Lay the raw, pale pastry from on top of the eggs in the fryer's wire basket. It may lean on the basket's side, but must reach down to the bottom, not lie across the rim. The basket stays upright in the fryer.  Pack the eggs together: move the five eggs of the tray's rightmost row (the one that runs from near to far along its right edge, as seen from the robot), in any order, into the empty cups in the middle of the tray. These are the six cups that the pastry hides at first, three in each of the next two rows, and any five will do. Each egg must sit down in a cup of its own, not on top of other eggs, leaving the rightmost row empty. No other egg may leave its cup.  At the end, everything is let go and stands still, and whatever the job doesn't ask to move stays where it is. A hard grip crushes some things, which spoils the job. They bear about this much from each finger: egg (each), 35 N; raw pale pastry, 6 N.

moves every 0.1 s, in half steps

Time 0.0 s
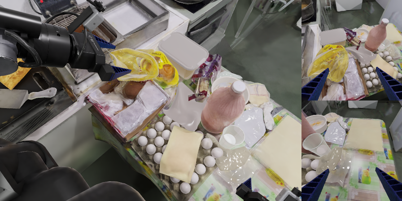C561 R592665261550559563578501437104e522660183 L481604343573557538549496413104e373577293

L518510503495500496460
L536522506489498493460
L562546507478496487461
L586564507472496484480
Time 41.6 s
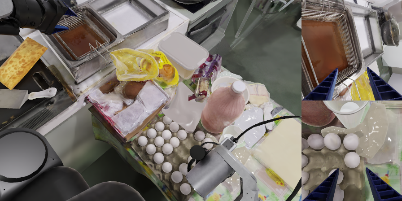C561 R558690286530591528567501426061e570612214 L424623406534566567570435529064e384558298

R511538510
R510534508
R507530508
R507526508
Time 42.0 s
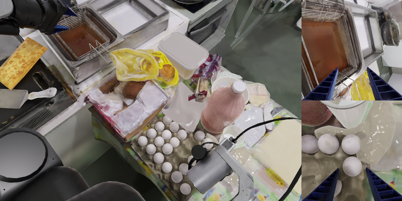C561 R560696288530591528567501426061e568615214 L424623406534566567570435529064e384558298

R507524508
R506514506500500500470
R502506503500500500470
R499502503500498500482
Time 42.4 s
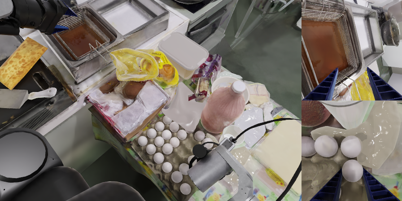C561 R561699289530591528567501426044e568616215 L424623406534566567570435529064e384558298

R498502501499498498487
R500502500499500498487
R500502500500500500487
hold
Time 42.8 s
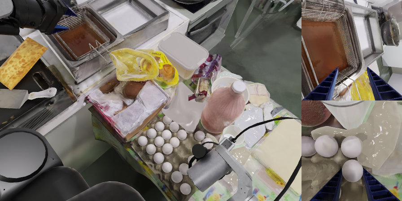C561 R561699289530591528567500426044e568616215 L424623406534566567570435529064e384558298

hold
R499484498
R499468498
R494448510
R488440519
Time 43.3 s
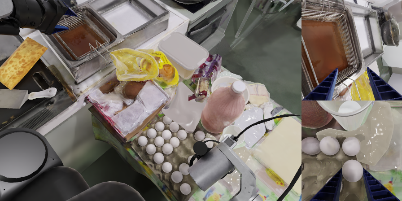C561 R560692289530591527567500426044e568613216 L424623406534566567570435529064e384558298

R471460538
R456484554
R463514543
R480534526e472532524
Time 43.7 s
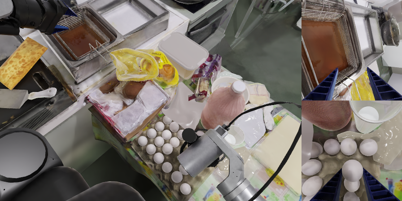C561 R553691298530591528568501426044e563613223 L424623406534566567570435529064e384558298

R493538509e481532507
R495532503
R502522503
R498520501
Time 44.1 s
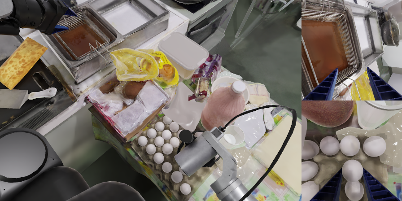C561 R553697298530591528567501426044e561618224 L424623406534566567570435529064e384558298

R498510501
hold
hold
hold
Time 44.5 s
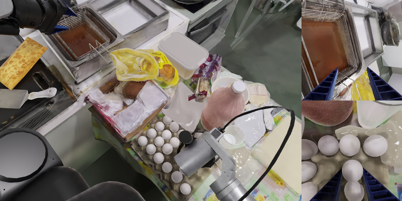C561 R552698298530591528567500426044e561618224 L424623406534566567570435529064e384558298

R499498503500500500514
R499498503500500500512
R500494500500500500509
R496490498
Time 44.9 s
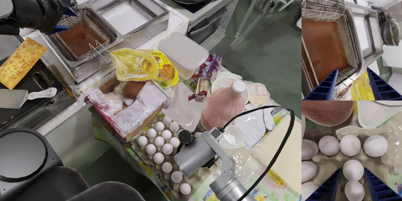C561 R552698298530591528567500426055e561618224 L424623406534566567570435529064e384558298

R494474494
R492460491
R496452493505512504500
R501454490510524508500
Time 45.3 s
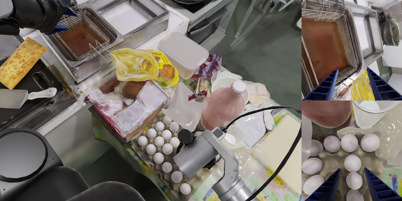C561 R551690296530591528562503422055e563616223 L424623406534566567570435529064e384558298

R512464493515540514500
R516476492518550519500
R523484491519552521500
R524484493521552520500e508528463
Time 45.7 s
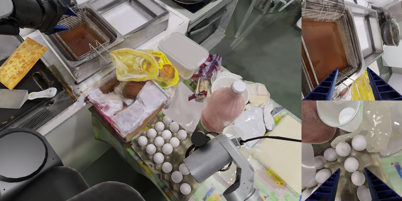C561 R555685295528591530529522407055e566617217 L424623406534566567570435529064e384558298

R522488494520554518500e505532465
R520492490519554521500
R523494491519552521500
R524498493518552519500
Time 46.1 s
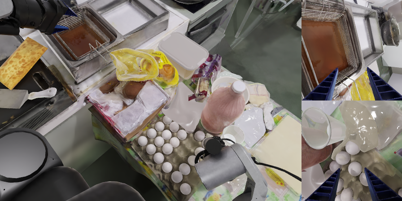C561 R559683294527591532486537408055e566623210 L424623406534566567570435529064e384558298

R522504494518552519500
R521506492521554520500
R521508492520552518500
R521510492518550519500
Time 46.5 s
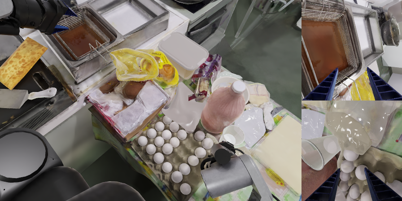C561 R564684293528589535447545428055e565629204 L424623406534566567570435529064e384558298

R515506494514536515500e483532480
R509504495508524509500e486526488
R502502499506512506500
hold
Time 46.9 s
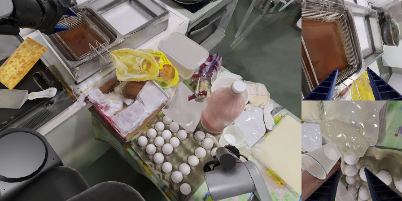C561 R566685292528589536434545440055e563633201 L424623406534566567570435529064e384558298

hold
hold
hold
R505514504
R507528512
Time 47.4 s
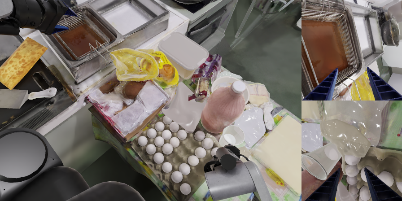C561 R567686293528589537434546440055e563633201 L424623406534566567570435529064e384558298

R507538512
R506536510
R507532508
R505528509
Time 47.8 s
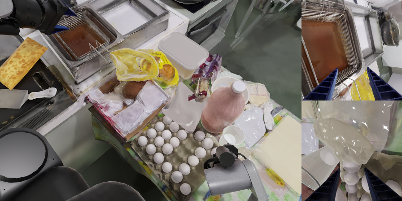C561 R568693295528589536434545440055e561635202 L424623406534566567570435529064e384558298

R505526509
R505526509
R502516503498500501475
R498508501498500501475
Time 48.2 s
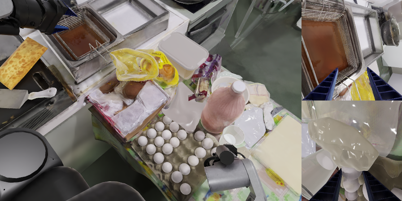C561 R569696297528589536434545440046e560635203 L424623406534566567570435529064e384558298

R497502502500500500485
R498502501500500500485
R497502499498500501485
hold
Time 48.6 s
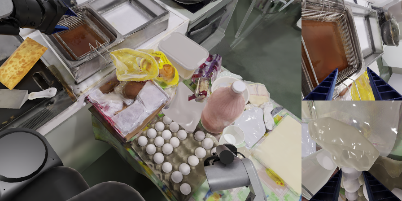C561 R569696297528589536434545440046e560635204 L424623406534566567570435529064e384558298

hold
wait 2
R495490503
R492478502
R492458502
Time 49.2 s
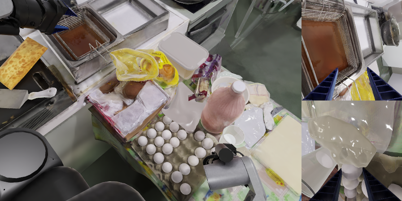C561 R568694296527590534434544439046e561634205 L424623406534566567570435529064e384558298

R492444502
R488432503
R485426502
R462448518
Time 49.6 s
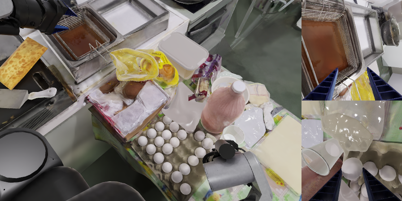C561 R564682297527590534433544440046e562632208 L424623406534566567570435529064e384558298

R440474529e476506542
R424490533
R428494536
R438508532
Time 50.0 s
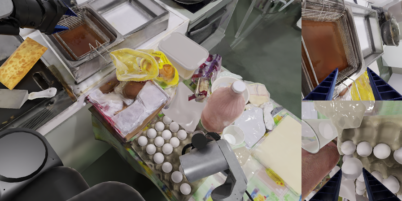C561 R549681303527590535434544440046e556633216 L424623406534566567570435529064e384558298

R447520529
R472540519
R491554512e495506499
R504554502e500504493
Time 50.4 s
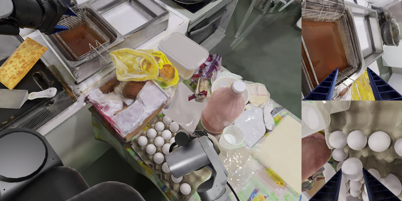C561 R543690307527589536434544439046e552635219 L424623406534566567570435529064e384558298

R507542500
R507530500
R503524501
R502510503
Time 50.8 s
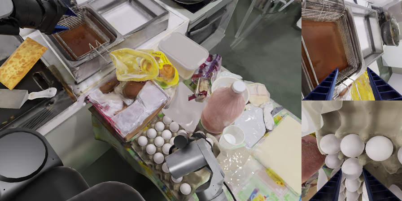C561 R543696307527590535434544439046e551636218 L424623406534566567570435529064e384558298

hold
hold
hold
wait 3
R500498500502500499514
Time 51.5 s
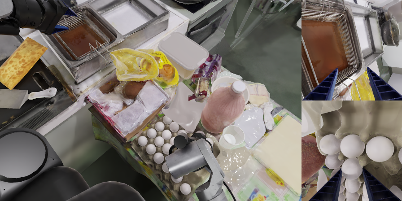C561 R544696307528589535434545440047e551637218 L424623406534566567570435529064e384558298

R500498500502500499509
R498496497500500500506
R499494494
R495478491
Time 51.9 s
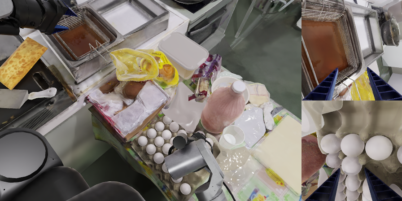C561 R543695306528589535434545440055e552636218 L424623406534566567570435529064e384558298

R493464488e515482502
R488454477499500503500e522478498
R487452463496498505500
R486458441492498510500
